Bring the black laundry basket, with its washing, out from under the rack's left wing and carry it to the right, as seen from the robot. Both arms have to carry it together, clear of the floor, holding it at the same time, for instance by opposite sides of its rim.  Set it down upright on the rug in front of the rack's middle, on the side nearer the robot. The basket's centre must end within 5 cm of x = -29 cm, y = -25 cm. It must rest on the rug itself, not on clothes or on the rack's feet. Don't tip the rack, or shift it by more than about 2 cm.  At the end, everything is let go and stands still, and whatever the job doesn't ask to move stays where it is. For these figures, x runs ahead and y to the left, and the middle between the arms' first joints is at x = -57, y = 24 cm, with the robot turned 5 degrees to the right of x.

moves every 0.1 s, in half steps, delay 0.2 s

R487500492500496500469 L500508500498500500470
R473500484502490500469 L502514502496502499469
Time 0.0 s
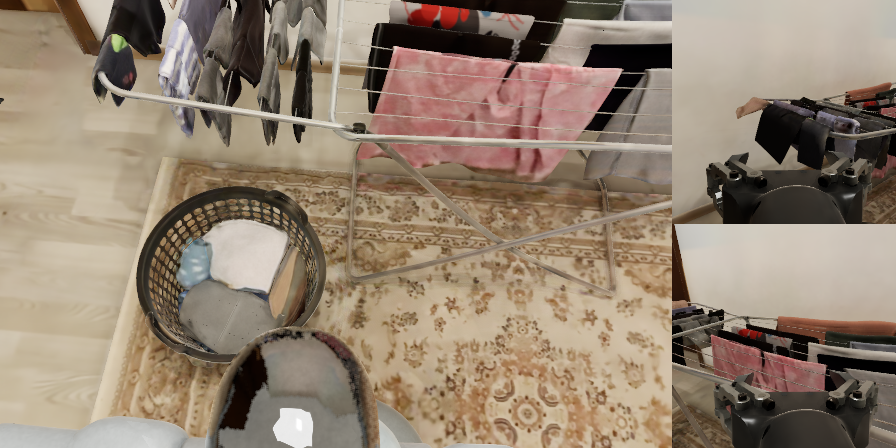C563 R651672380458525587590501544097e639693245 L366669398554525580583498445097e358691264

R447498472504482499479 L505530503489502498478
R431500463506478497495 L505542505486502498495
R409502454505472495500 L507554503483504497500
R394508451506470497500 L507566503481504497500
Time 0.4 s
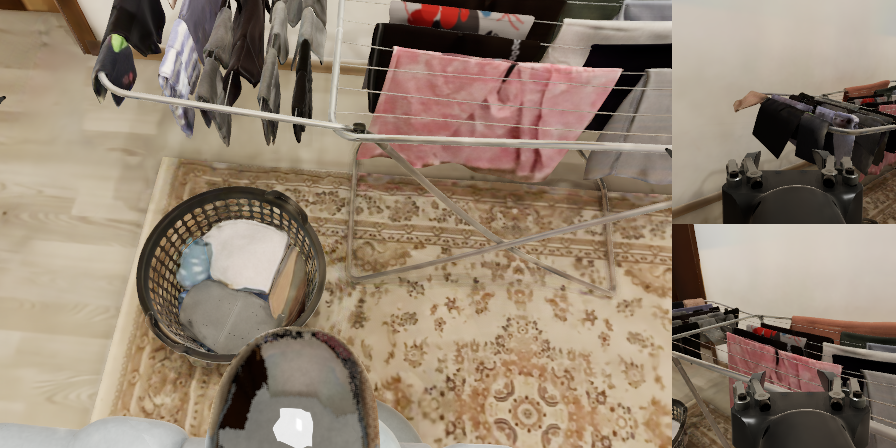C563 R641673375448525582584500554067e639696243 L367674398556528578582494443067e358689264

R384516451505468495500 L507576503479502497500
R378524452505468495500 L511578502477502498500
R375532458503470493500 L512582500475504498500e506464509
R374538460501472494500 L510584498475504498500e506460511
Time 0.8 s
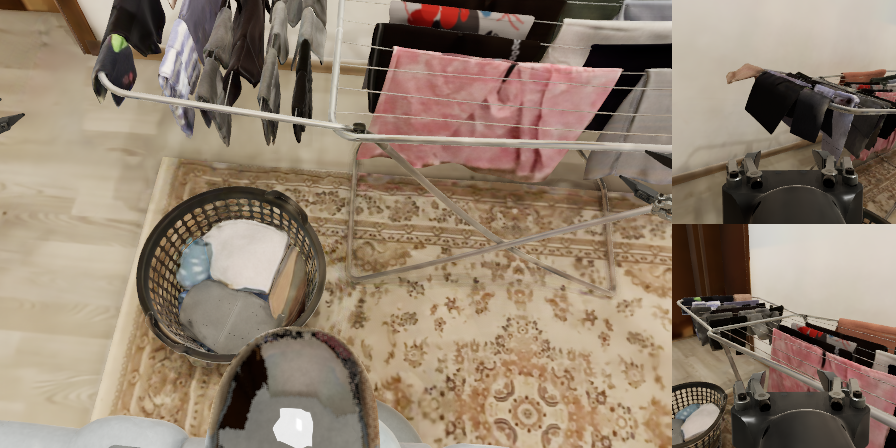C563 R618676365432525569570495571067e639704241 L369689399559538572580483443067e359685266

R373548467499476494500 L508590497476502500500
R376560472497480494500 L509592494478500500500
R379570480495484495500 L513588494478500500500
R382574483493486493500e497506480 L517588491478502502500e509470515
